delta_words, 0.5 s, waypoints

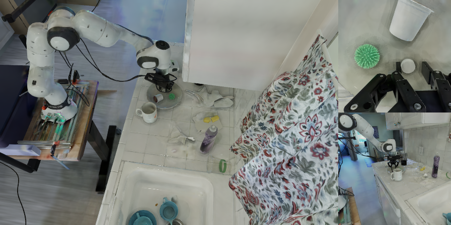R -35 1081 857, 1 100 -1, -87 1 50, 41. Camera 1308, 0 84 53, 100 0 0

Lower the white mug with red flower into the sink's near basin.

R left 17 up 93 near 68 cw 8 tipleft 1 close 1
